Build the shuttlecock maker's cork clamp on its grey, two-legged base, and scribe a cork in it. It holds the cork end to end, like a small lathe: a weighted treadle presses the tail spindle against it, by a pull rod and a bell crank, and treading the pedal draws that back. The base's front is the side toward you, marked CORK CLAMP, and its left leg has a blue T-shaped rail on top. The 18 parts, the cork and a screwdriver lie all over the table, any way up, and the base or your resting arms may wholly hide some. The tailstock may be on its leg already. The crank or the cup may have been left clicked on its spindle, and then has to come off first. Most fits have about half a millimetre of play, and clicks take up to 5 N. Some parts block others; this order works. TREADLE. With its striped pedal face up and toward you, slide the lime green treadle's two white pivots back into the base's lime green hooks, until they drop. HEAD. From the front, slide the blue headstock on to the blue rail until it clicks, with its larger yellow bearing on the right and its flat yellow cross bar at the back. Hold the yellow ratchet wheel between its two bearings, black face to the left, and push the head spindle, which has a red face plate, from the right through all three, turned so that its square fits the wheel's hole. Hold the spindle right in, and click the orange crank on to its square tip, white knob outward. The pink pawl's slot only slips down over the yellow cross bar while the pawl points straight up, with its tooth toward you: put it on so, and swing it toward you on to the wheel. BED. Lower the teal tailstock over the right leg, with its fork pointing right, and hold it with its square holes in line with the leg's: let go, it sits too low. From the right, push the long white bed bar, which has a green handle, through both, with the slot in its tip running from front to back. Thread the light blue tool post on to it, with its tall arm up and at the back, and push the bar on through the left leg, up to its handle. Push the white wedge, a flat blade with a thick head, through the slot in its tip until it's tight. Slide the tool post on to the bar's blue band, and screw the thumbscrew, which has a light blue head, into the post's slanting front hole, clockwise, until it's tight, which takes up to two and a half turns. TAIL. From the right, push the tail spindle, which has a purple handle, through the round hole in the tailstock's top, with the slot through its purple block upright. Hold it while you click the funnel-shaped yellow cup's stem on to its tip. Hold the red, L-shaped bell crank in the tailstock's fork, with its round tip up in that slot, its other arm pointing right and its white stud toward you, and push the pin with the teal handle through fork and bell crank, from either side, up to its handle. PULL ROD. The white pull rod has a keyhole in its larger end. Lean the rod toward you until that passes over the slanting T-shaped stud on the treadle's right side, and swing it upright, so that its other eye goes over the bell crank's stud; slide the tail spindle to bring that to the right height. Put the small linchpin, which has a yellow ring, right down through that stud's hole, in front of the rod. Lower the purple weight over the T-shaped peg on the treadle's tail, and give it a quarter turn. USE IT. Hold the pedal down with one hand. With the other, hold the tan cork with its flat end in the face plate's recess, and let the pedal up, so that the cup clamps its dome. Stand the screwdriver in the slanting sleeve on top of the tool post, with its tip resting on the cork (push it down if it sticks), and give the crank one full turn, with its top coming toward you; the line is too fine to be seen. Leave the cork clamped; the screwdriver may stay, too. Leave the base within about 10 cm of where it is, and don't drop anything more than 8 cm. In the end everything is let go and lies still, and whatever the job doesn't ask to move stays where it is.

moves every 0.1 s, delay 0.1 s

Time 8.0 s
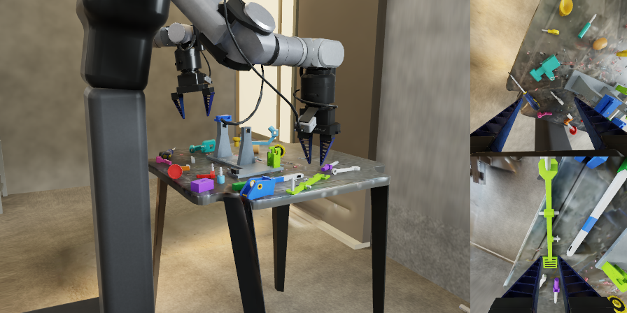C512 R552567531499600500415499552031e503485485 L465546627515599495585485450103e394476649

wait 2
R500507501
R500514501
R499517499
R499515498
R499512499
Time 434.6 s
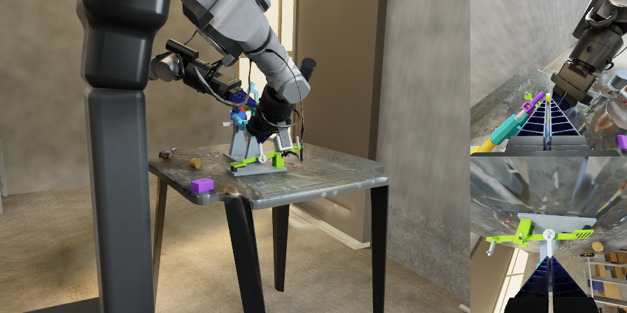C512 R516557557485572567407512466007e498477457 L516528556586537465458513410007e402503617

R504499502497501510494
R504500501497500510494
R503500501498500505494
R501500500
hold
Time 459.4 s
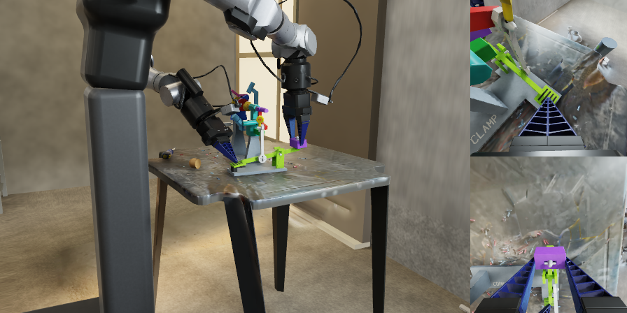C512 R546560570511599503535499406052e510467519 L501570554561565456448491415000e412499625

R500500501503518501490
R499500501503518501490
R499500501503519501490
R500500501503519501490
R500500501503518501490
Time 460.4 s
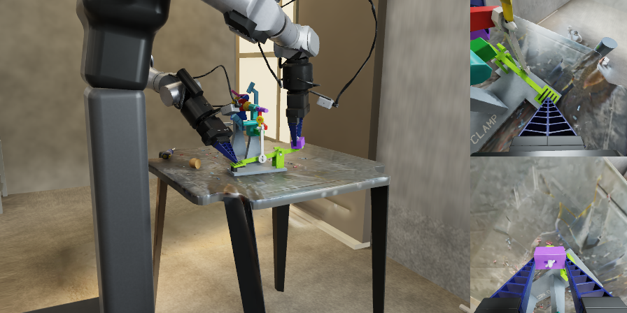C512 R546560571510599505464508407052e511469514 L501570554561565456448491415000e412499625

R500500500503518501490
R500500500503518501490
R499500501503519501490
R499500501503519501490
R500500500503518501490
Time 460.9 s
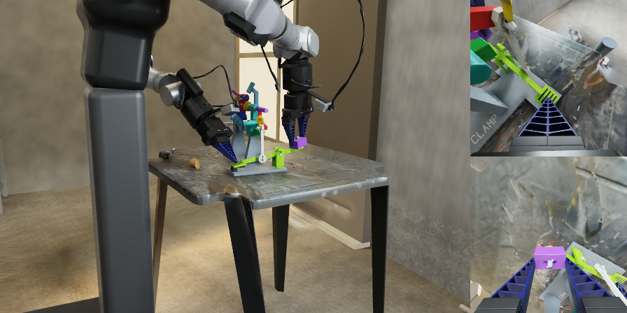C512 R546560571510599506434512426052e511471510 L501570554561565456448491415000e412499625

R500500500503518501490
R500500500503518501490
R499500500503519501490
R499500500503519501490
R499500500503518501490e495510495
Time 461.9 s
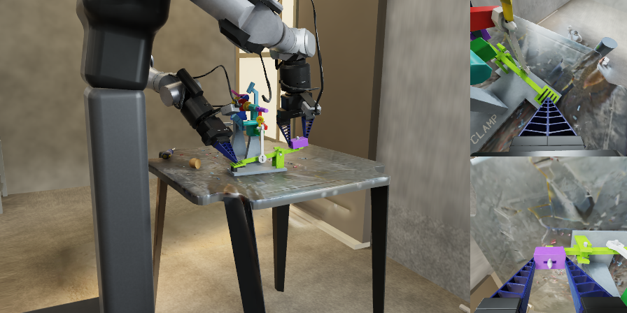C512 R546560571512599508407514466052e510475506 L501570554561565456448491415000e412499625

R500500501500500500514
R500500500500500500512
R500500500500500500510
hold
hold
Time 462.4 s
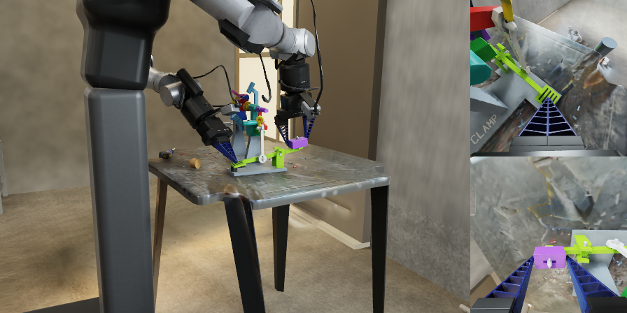C512 R546560571512599508407514466062e510475505 L501570554561565456448491415000e412499625

hold
R499491499
R498483498
R498478500 L499496500
R497478500 L499492500
R499487501 L499490500
R500496501 L499489500
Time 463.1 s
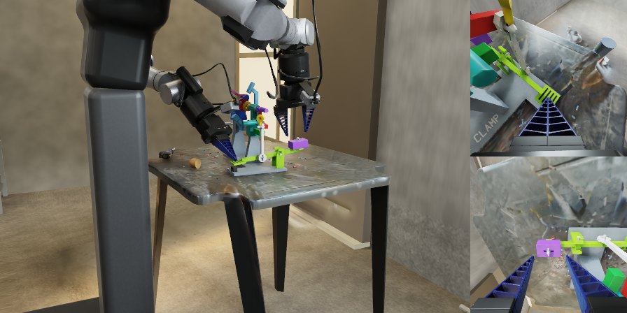C512 R545552570512599508407514466062e512473502 L501568554561565456448491415000e412499626

R499499501 L499489500
L500489500
L500489501
L501488501
L502488501
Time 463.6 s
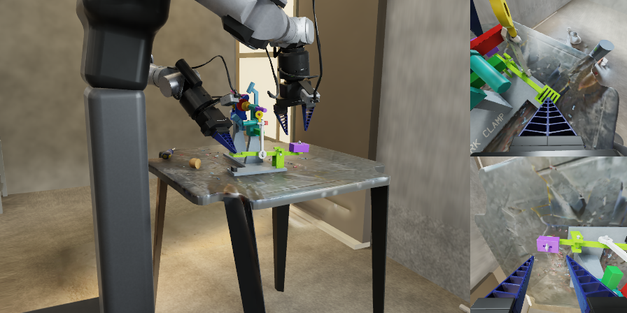C512 R545551570512599508407514466062e512473502 L500562554561566456448491415000e412498628

L502488500
L501493500
L501494501
L501494501
L502493501
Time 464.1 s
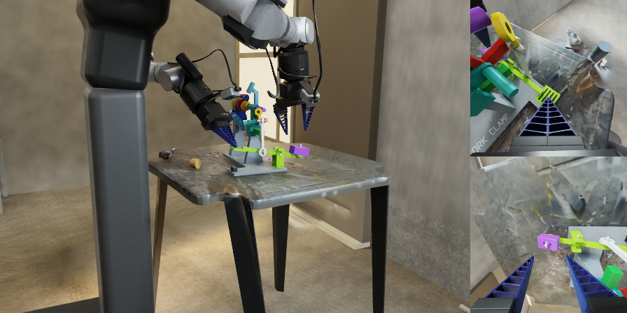C512 R545551570512599508407514466062e512473502 L501558554561565456448491415000e412497629

L502496501
L502496501
L502495500
L502494500
L502493500
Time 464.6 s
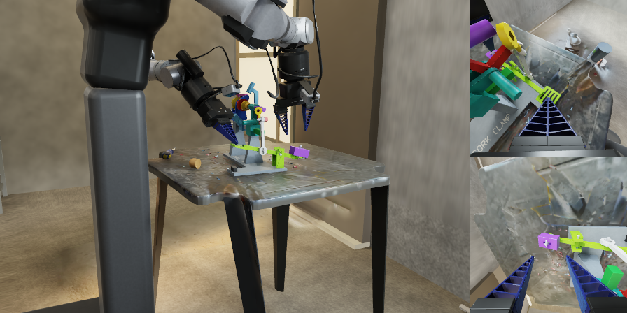C512 R545551570512599508407514466062e512473502 L501556554561566456448491415000e413497630

L502495501
L501497500
hold
hold
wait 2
R502500485502498499482 L500489501501500501514
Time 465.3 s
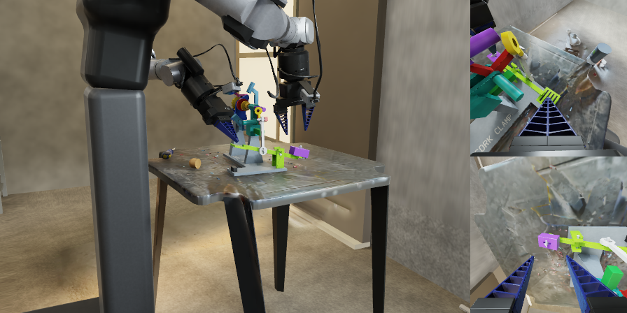C512 R545551570512599508407514466062e512473502 L502554555561566456448491415000e413496630

R504500470503497498483 L498478502501501503510
R503502473502498498490 L500479500500501501506
R494500479504497497480 L496486503502501505508
R489498473505495496481 L488491507504502510509
R486500466504495496489 L490487508505502509506
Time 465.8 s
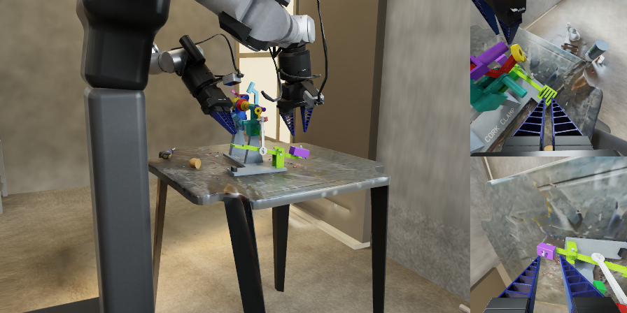C512 R545551558516598514410520462033e511474485 L499548556555572457448489415015e417494634

R481499472505495496481 L487494509505502510520
R476499475506494495482 L484499509504502510519
R473499475506494495490e476504455 L484501512505502510511
R470498479506494495489e474504459 L483503511505502510506
R468498482506495495490 L483505512504502510505
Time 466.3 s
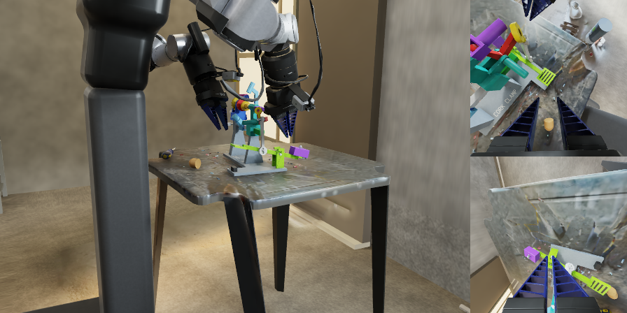C512 R535550544523594524416532456006e503474461 L490547561538585462447486416038e425489637

R466498484505495495500 L481507512504502511500
R464498489505494494500 L482509513505501511500
R462498496506494494500 L482511512505501511500
R460499498506494495500 L481512512505502511500
R464500509505495495500 L481514511505502511500
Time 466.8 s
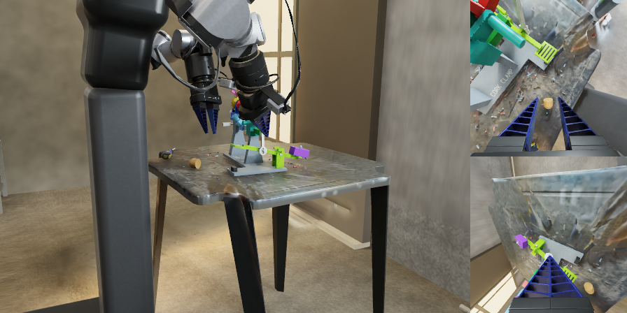C512 R519548538532588536425546453000e490475447 L480551568519593469448483416041e429487638

R469500517503496496500e477523504 L483514509505502510500e505504494
R474500519503497498500 L485513507504502509500
R482500513502498498500 L489510505503500507500
R490501506 L492511504503500506500
R496501502 L492512502503501506500
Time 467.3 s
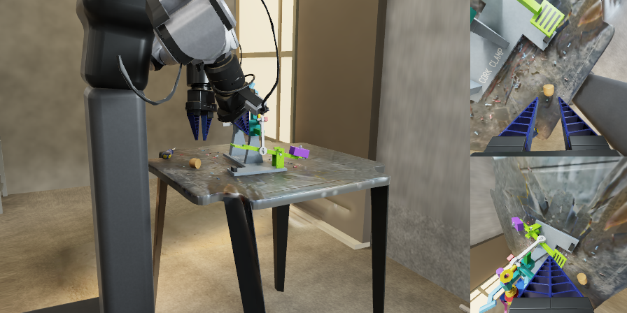C512 R507548545535584542431553451000e481482447 L473557572503597476449481416041e431488636

L493511502502501505500
L495509501502501504500
L496507501502501503500
L496506500501501503500
L496506501501500503500
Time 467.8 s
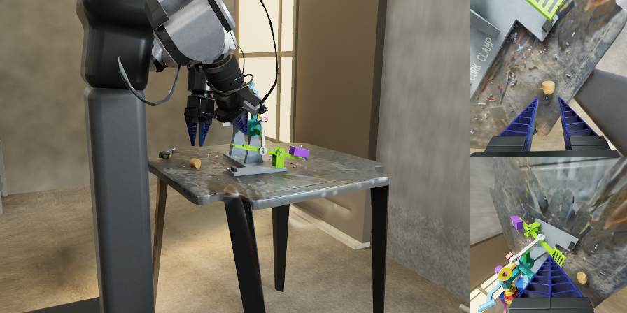C512 R506548545535584542431554451000e481482447 L470562573496598480450480416041e433489634

L497505501501500503500
L497505501
L497505501501501502500
L498503500
hold
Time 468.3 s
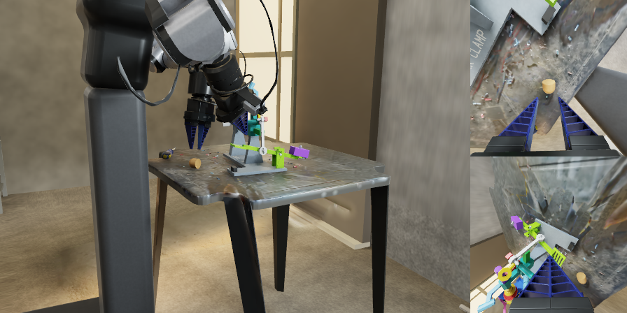C512 R506548545535584542431553451000e481482447 L469564573492598481450480416041e434489633

hold
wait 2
L499507498
L498514497
L497517497
L497515498
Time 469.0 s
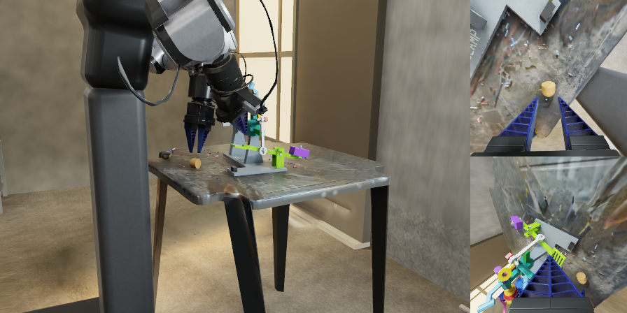C512 R506548545535584542431553451000e481482447 L468568572492598482450480416041e434490632

L498511498500500499500
L498509498
L498508498
L499507499
L500506499
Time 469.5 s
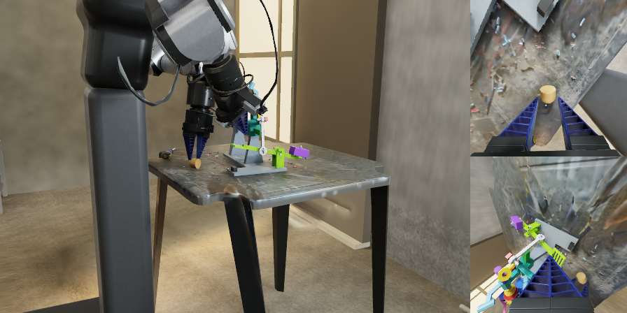C512 R506548545535584542431553451000e481482447 L468572572492598482449480416041e433492630

L499505499
L499505499
L499505499
L500504499
L500503499
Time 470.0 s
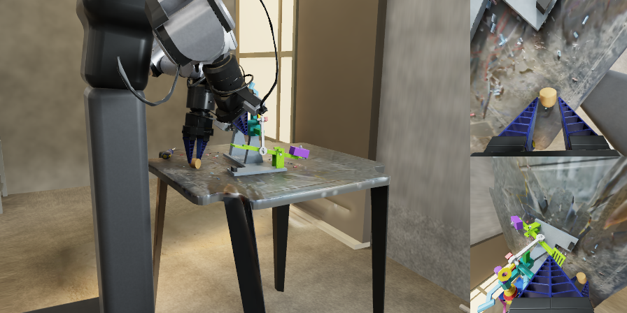C512 R506548545535584542431553451000e481482447 L467575571492598482449480416041e432493629

L500501500
L499501500500500500460
L499501500500500500460
L500500500500500500470
L500500500500500500470
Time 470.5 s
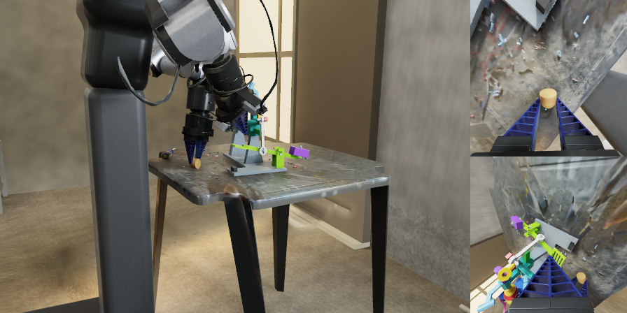C512 R506548545535584542431553451000e481482447 L467575571492598482449480416031e432493629

L500500500500500500470
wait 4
R495500512 L500489500
R489501524 L500477500
R488507524 L503470500501496499490
R491514516 L504470500502491498490
R494518506 L506473501502486497490
R495517501 L508477503503483496490
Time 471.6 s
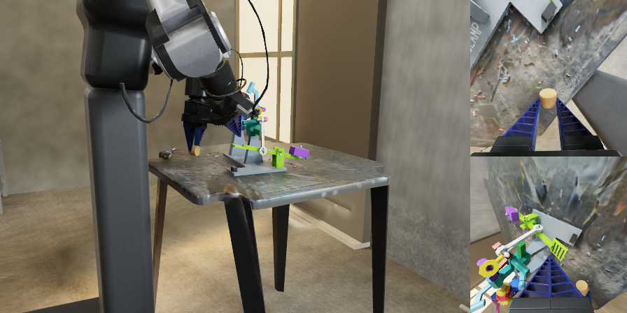C512 R502552554535583543431554451000e478490455 L468564571495598483458483411031e433491631

R497511498e490503498 L508479503503482496490
R499504498e493502498 L508479503503482496490
L509479503502482496490e506493506
L510479503501482495490e509490508
L511480506502483495490
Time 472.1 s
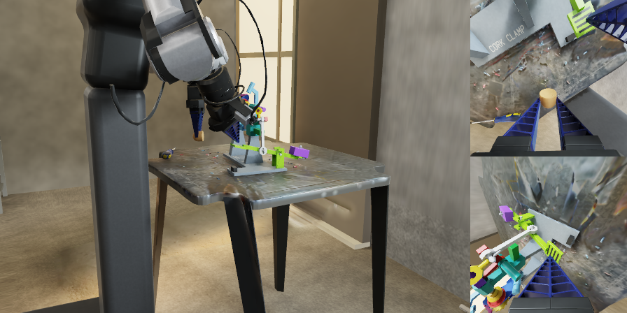C512 R501555554535584542431554451000e476492455 L472554574506599489491489401031e433490633

L511481505502482495490
L512481504501482494490
L511481504500482494490e510489508
L511481505499482495490e513485511
L513481507500483494490
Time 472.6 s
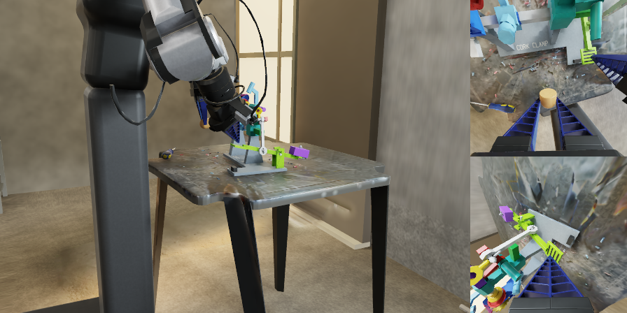C512 R501555554535584542431554451000e476492455 L477544576518598495525490404031e435488634

L512482506499482494490
L512483505499483493490e508492504
L511484505498483493490e510488506
L512483506499483493490
L512484506498483493490
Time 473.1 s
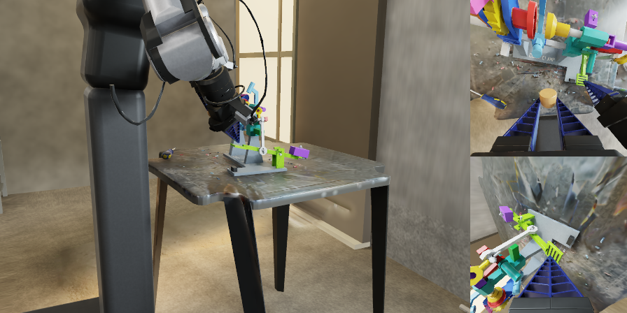C512 R501555554535584542431553451000e476492455 L483536580530595501554484417031e438484637

L513484505497483493490e507492503
L511485506496482493490e508489506
L513484507497484492490
L512486506497484492490
L512486506496483492490
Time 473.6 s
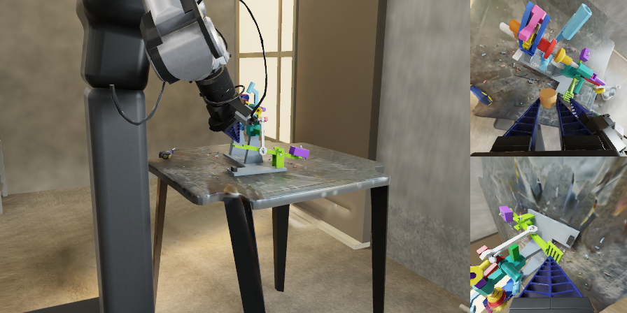C512 R501555554535584542431553451000e476492455 L489528583541591508575472440031e440482638

L511487506495484492490e507489506
L512487507496484491490
L512488506495484491490
L511489506495485491490
L511491507494485491490e503493505
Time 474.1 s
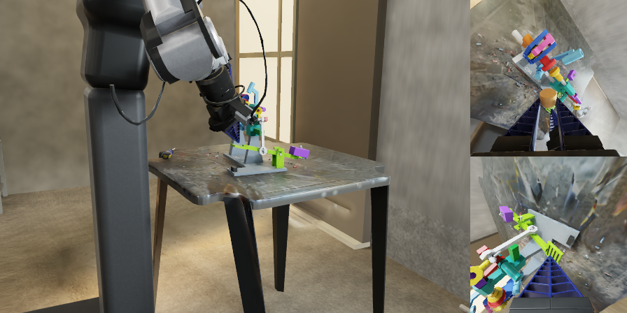C512 R501555554535584542431553451000e476492455 L495522587551585514584455469031e442479639

L511491507494485491490
L511493507494485491490
L509495506493485491490
L508498507493486491490e496500503
L508499507493486491490e496500503
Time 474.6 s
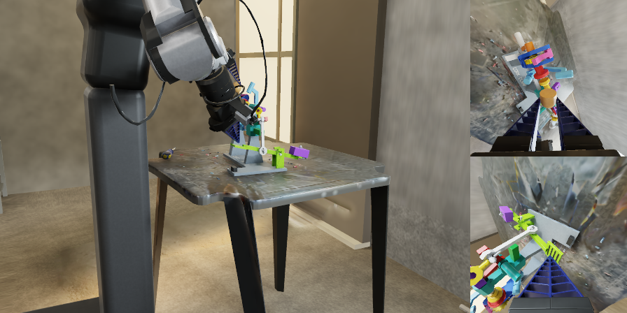C512 R501555554535584542431553451000e476492455 L501519591560577520579439500031e441480639

L508503507493487490490
L506507505493488491490
L502509505495492495490
L502507503498497498490
L501506503
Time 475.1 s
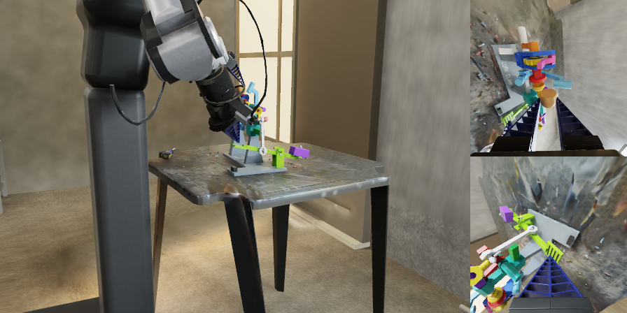C512 R501555554535584542431553451000e476492455 L505520593567571524567429521031e437482639

L501506502499499500490
L501506502
L502505503
L502505503500499499490
L501504502
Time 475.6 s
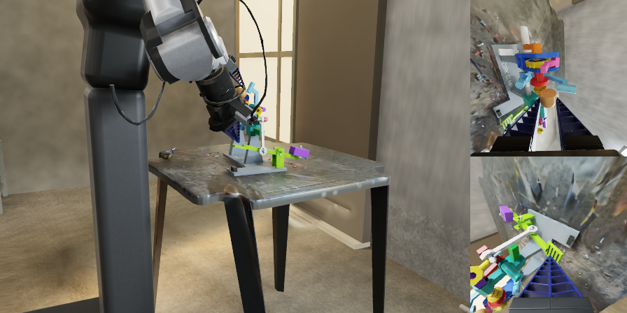C512 R501555554535584542431553451000e476492455 L505523594567571524567429523031e435482640

L499503501
hold
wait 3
R499504500
R498508500
R497511500
